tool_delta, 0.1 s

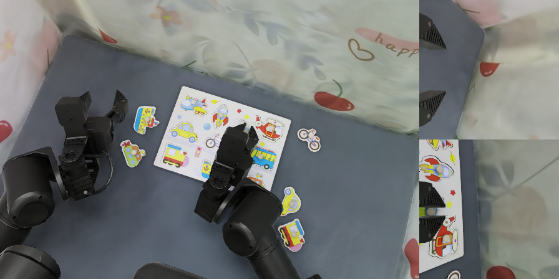R 90 971 259, 29 64 71, 93 0 -38, 12. L -246 898 323, -4 61 79, 100 0 5, 63. Camera 1015, 0 97 24, 100 0 0

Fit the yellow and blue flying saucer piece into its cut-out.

R498493504501501500488 L500500500500500500501
